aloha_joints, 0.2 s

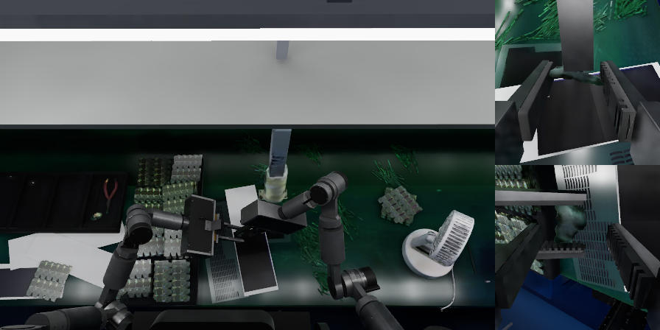R joints 137 -101 -97 -86 38 122 37, 335 -34 155, -5 56 -82, -1 -83 -56, 40. L joints -100 -102 126 -116 -38 91 39, 335 -15 139, 0 -82 -57, -100 0 0, 29. Camera 32 -43 1169, 46 0 -89, 0 -100 0
[-1.743, -1.775, 2.195, -2.029, -0.663, 1.597, 0.680, 0.32, 2.393, -1.770, -1.692, -1.504, 0.670, 2.136, 0.647, 0.43]

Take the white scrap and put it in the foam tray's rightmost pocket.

[-1.755, -1.765, 2.178, -2.054, -0.685, 1.623, 0.668, 0.00, 2.425, -1.779, -1.676, -1.509, 0.677, 2.170, 0.667, 0.43]
